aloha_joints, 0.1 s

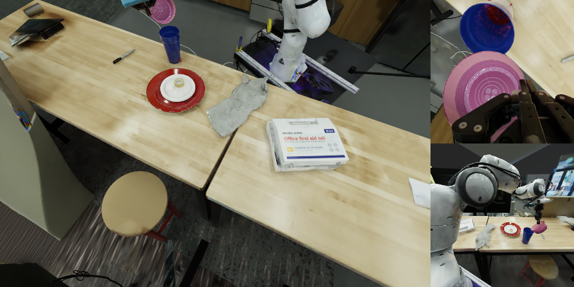R joints -20 20 -16 -83 -14 99 81, 494 -425 223, -26 -24 -94, 89 -43 -13, 4. Camera 875 428 724, -32 -36 -88, -75 66 1
[-0.357, 0.354, -0.283, -1.449, -0.239, 1.731, 1.420, 0.05]

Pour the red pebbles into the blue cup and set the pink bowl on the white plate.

[-0.351, 0.365, -0.257, -1.390, -0.159, 1.651, 1.427, 0.01]
